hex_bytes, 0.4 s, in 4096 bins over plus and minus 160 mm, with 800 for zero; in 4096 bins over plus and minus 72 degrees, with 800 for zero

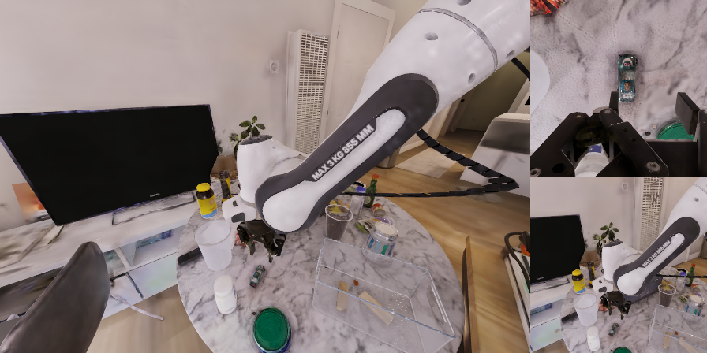R -22 423 335, 0 100 1, 91 1 -41, 57. Camera 527, -1 44 90, 100 3 0

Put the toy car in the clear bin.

7FF8038178018058015BE
